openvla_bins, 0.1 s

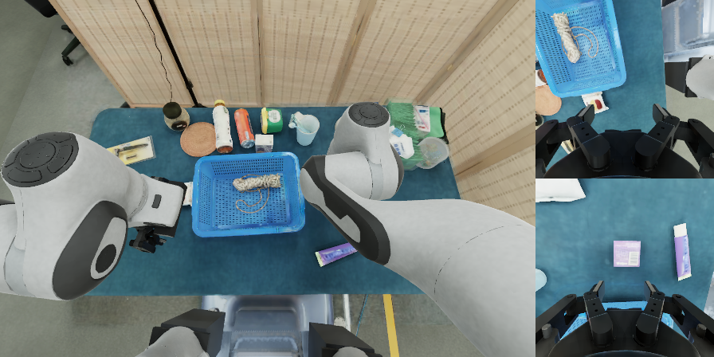R 189 19 735, 4 41 91, 5 91 -41, 60. L -226 92 555, 0 35 94, -14 93 -35, 85. Camera 858, -1 -36 -93

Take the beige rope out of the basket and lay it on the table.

117 126 128 130 127 127 180 128 128 128 128 128 128 255
